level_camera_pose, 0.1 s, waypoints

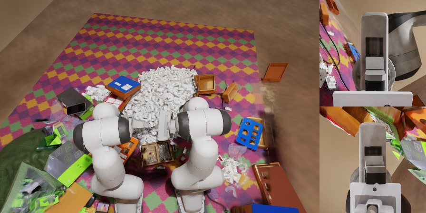R -59 1030 562, -99 -10 4, -9 55 -83, 33. L -82 1031 562, 99 13 -8, 7 -83 -56, 57. Camera 1265, -1 82 57, 100 1 0
R485758390401490504491555417033 L480758391599513492507417444057

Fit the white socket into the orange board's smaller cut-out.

R485758391401490505490555417000 L479757391599513493506417445016
